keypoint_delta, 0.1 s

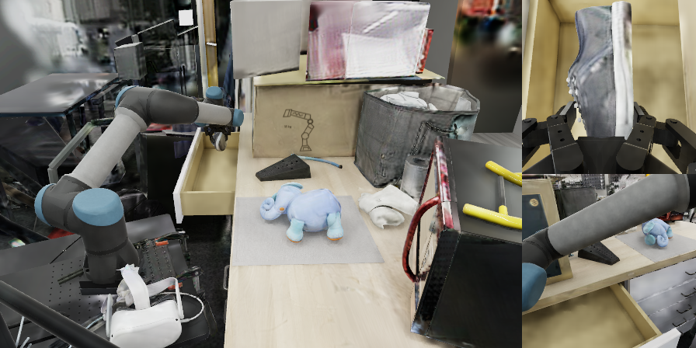R -215 675 1739, -1 92 40, 100 0 3, 60. Camera 657, 0 45 89, 100 0 0

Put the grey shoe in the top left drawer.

R498552521539501500460502497
